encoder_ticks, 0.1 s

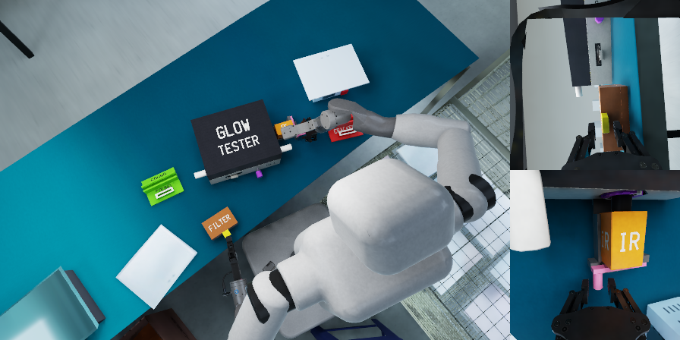R joints 40 41 -69 -92 -8 48 44, 429 -149 47, 28 14 -95, 96 -12 26, 28. L joints 39 36 36 -73 53 13 72, 185 269 45, 98 -19 0, 0 0 -100, 28. Camera 64 237 1263, 24 -12 -96, -43 -90 1
2500,2513,1261,997,1957,2592,2544,28,2490,2459,2458,1218,2653,2193,2865,28

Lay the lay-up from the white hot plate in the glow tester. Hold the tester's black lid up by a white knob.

2500,2539,1268,956,1958,2604,2545,30,2528,2460,2430,1203,2676,2182,2868,28
